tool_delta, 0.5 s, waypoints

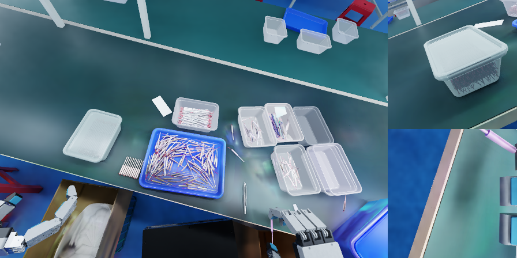R 320 572 -102, -7 98 16, -46 11 -88, 47, tips -99 -58 141, -114 -133 143, -75 -131 134, -49 -146 130. L -413 525 8, -7 35 93, 100 -1 7, 107, tips -104 45 145, -136 173 142, -106 187 141, -75 199 139. Camera 631, 9 90 42, 100 -10 0

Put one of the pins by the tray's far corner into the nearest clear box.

R387380426543508462498t501500500i500499500m500500500r500500500 L500500500500500500502t500501500i500500500m500500500r500500500
